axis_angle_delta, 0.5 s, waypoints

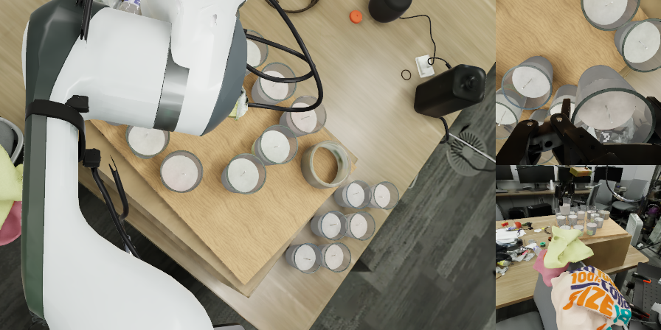R 684 -39 434, 9 1 -100, 3 100 1, 67. Camera 447 12 1114, 12 -25 -96, -1 -97 26

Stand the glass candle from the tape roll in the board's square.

position: 1.0 1.3 0.3; rotation: -0.50 -0.83 0.24 0.9; gripper: 2.6
